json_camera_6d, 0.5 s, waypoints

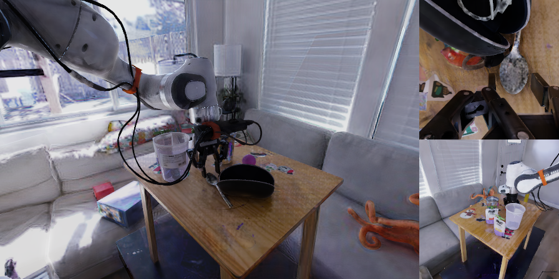R 4 105 698, 11 95 30, -89 23 -40, 47. Camera 400, -2 -92 -39
{"arm": {"position": [0.004, 0.105, 0.698], "rotation": [0.449, 0.225, -0.865, -0.887, 0.228, -0.401], "gripper": 0.047}}

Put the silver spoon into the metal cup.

{"arm": {"position": [0.005, 0.122, 0.700], "rotation": [0.445, 0.225, -0.867, -0.889, 0.229, -0.396], "gripper": 0.048}}
